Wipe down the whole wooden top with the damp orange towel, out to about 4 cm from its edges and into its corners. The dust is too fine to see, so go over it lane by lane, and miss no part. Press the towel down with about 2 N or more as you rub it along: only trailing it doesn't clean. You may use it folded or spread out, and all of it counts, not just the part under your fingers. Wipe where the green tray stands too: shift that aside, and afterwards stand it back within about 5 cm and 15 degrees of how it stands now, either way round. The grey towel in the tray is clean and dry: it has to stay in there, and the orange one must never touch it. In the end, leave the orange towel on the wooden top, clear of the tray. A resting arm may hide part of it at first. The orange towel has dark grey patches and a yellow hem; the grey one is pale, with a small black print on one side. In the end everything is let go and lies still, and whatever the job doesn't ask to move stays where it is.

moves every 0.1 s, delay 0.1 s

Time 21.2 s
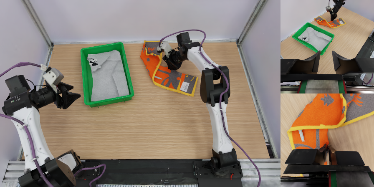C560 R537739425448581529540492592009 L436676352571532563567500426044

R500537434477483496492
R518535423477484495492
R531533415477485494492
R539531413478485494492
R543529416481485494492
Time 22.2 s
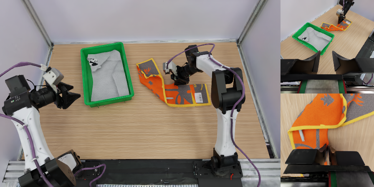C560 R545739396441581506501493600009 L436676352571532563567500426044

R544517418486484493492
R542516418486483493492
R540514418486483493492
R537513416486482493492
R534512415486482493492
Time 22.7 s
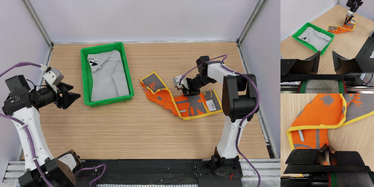C560 R555739378441581497482490598009 L436676352570532563567500426044

R526511413486481492492
R520510413486480491492
R510509414487480490492
R503509416489480489492
R493508420490479488492
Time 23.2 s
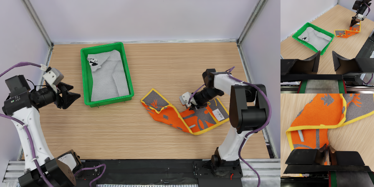C560 R558739357443581487462488592009 L436676352570532563567500426044

R488508424491479488492
R483507435493480490492
R479506443494481491492
R471506457494483495492
R465505470495485498492
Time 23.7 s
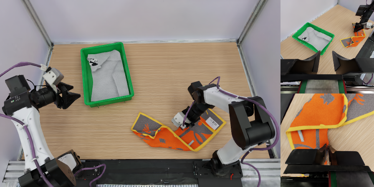C560 R547739337453584472437491577009 L436676352570532563567500426044

R459505485495492500492
R452505496495497501492
R444504503496506501492
R438505509497512502492
R437505514499516504492
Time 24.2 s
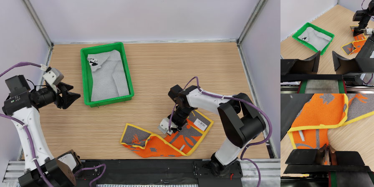C560 R532739331461584463429498570009 L436676352570532563567500426044

R439505519500518504492
R447506522501516505492
R452506522503513506492
R463506520504508506492
R472506518505505507492
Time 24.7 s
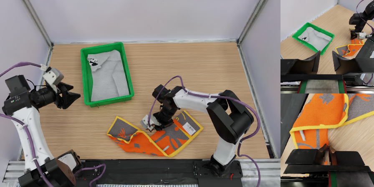C560 R518739333458584466442504581009 L436676352570532563567500426044

R477506517505502507492
R480506516506500507492
R481506515506500507492
R482506515506499507492
R482506515506499507492
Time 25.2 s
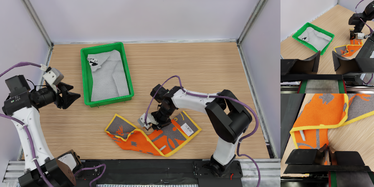C560 R516739333456584467445505584009 L436676352570532563567500426044

R482506514506499506492
R482506514506499506492
R491503507503499503536
R501500499500500500536
R501491499500500500531
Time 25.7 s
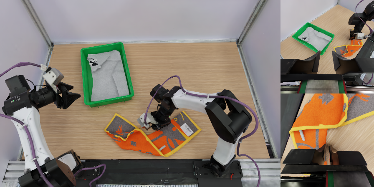C560 R515739335454583469446502584027 L436676352570532563567500426044

R508482491496500496500
R507466493496501496500
R505450496496502497500
R495439510499509502500
R487434521501515505500
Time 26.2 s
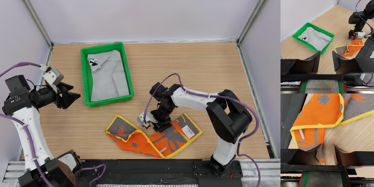C560 R516735334458584467446506584044 L436676352570532563567500426044

R483441532501526507500
R480450540499533507500
R478456547499538508500
R473458554501541510500
R469461559502542511500
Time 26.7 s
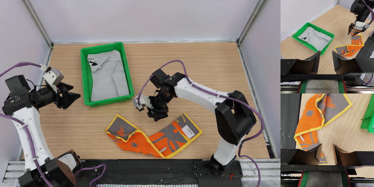C560 R511721345448583480472505596044 L436676352570532563567500426044

R467466561502543511500
R467470564502544512500
R467471566503545512500
R467471568504545513500
R467470570505545513500
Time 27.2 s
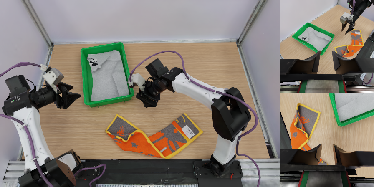C560 R503718362441581507520505598044 L436676352570532563567500426044

R466470570506545514500
R467471569506545514500
R467471569507546514500
R466471568507545514500
R466472567508545514500
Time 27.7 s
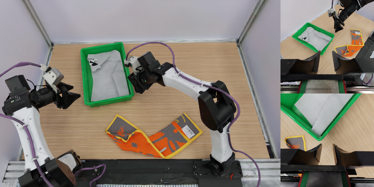C560 R495719383450578537565506576044 L436676352570532563567500426044

R469472566508545514500
R473473562508543514500
R478474557507541513500
R485475544505534511500
R491476533504528509500
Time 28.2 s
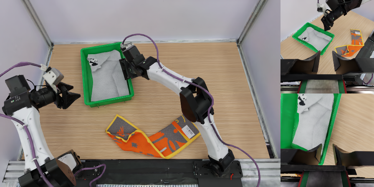C560 R483720404466572561592510539044 L436676352570532563567500426044

R497476519504519506500
R500475511504512505500
R500475507504508504500
R498473507505505505500
R496472508506504505500
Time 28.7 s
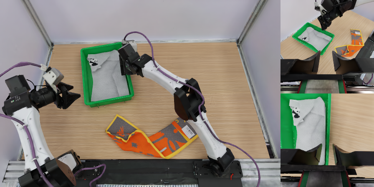C560 R483721408477572565597511522044 L436676352570532563567500426044

R495472508506503505500
R495474508506502505500
R496479506504502504500
R499488503502501502500
R499490502
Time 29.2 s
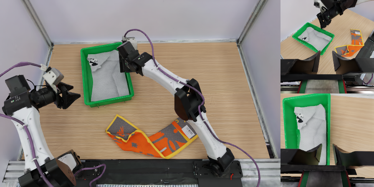C560 R482716410476569569597513520044 L436676352570532563567500426044

R500495500
R501498499
hold
hold
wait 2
R501506503
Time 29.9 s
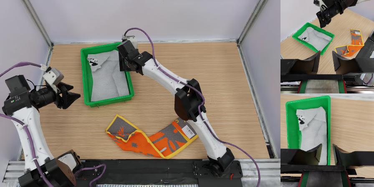C560 R482714411476568569597514520044 L436676352570532563567500426044

R502513507
R501528508
R499541508
R497547506
R497543505
R496536506
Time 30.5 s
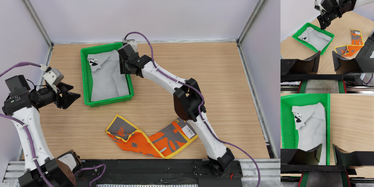C560 R482721411476568569597514519044 L436676352570532563567500426044

R496537505
R498534504
R499530504
R500527503
R501526502
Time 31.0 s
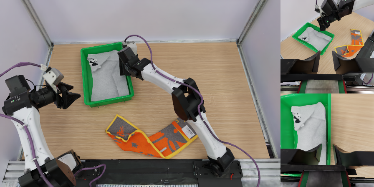C560 R481724412475566570597515520044 L436676352570532563567500426044

R501526501
R502527501
R502525500
R502518499
R501506500
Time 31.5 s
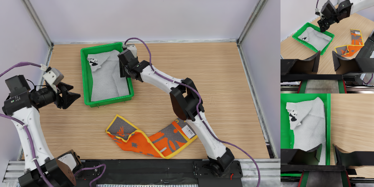C560 R481730412476568569597514520044 L436676352570532563567500426044

R499496502
R499492503
R500493502
R500494502
R500494501
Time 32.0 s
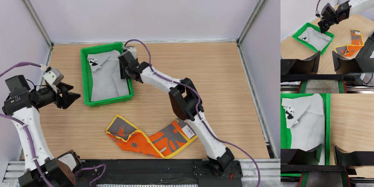C560 R481732412476569569597514520044 L436676352570532563567500426044

R499494501
R499494501
R499494501
R499494501
R499494501
R499494501
R499494501
R499495501
R500496500
R500498499
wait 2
R501499499500501500460 L500500500500500500520
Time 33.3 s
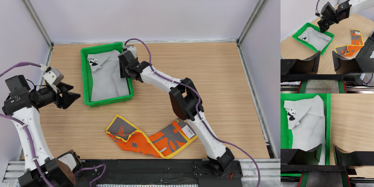C560 R481731412475568569597514520044 L436676352570532563567500426044

R501499499500501500460 L500500500500500500520
R501499499500501500470 L500500500500500500515
R500499499500500500490
R500499499500500500490
R500499499500501500490
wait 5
R502493500500501501490
R503486500
R510481500
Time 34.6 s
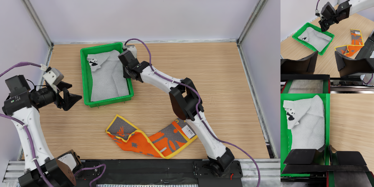C560 R481731412476568569597514520012 L436676352570532563567500426064

R516477499500501502490
R531477501501502503490
R543480503502503504490
R555482507503503505490
R559483511505503506490
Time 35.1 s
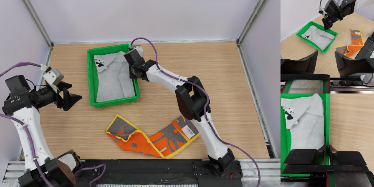C560 R492729408481572566598511516012 L436676352570532563567500426064

R559484513507502507490 L508503497
R558483513508501507490 L515506494499500502500
R555482513509500507490 L531512487497501504500
R554482513509499507490 L542518483495500507500
R553481513510499507490 L552524480492499509500
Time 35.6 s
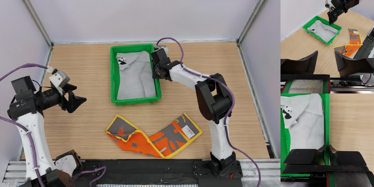C560 R522730407488575566599511507012 L444677348572534560564501423064

R554481514510499507490 L555527481491496510500
R553481514510498507490 L555529485491492510500
R553481515510498507490 L553530490491488511500
R553482515511497507490 L551531496491485511500
R553482515511497506490 L551528500494482511500
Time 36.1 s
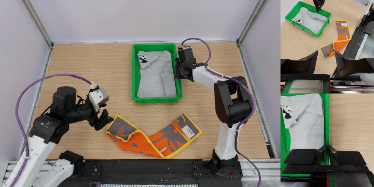C560 R551729406492575566599511499012 L472686331576550542548501412064

R553482514511497506490 L553528502495481511500
R552482515511496506490 L557528501496482510500
R552483515511496506490 L561522499498484508500
R553483514511495505490 L566512499500486504500
R553484514512495505490 L572506497501488501500
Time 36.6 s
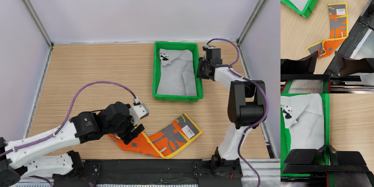C560 R578729406496575566599512492012 L495704321559573534550501413064

R554484513511495504490 L575504494500490499500
R554485514511495504490 L575509491499492500500
R554485515511494504490 L574513488497493501500
R548486517511494503490 L569513487497494502500
R542488520510493503490 L563512488497495502500
